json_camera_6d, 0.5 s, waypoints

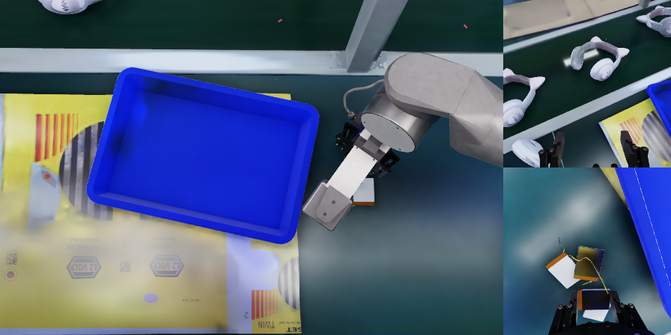R 161 -15 856, 0 21 98, -78 -61 13, 41. L -446 -85 619, 31 -61 73, 91 40 -6, 70. Camera 854, 0 -21 -98
{"right": {"position": [0.161, -0.015, 0.856], "rotation": [-0.621, 0.767, -0.163, -0.784, -0.607, 0.131], "gripper": 0.041}, "left": {"position": [-0.446, -0.085, 0.619], "rotation": [0.257, -0.685, -0.682, 0.915, 0.400, -0.057], "gripper": 0.070}}

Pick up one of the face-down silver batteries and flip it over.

{"right": {"position": [0.154, -0.020, 0.820], "rotation": [-0.604, 0.770, -0.206, -0.794, -0.602, 0.081], "gripper": 0.031}, "left": {"position": [-0.403, -0.079, 0.627], "rotation": [0.286, -0.683, -0.672, 0.854, 0.499, -0.144], "gripper": 0.047}}
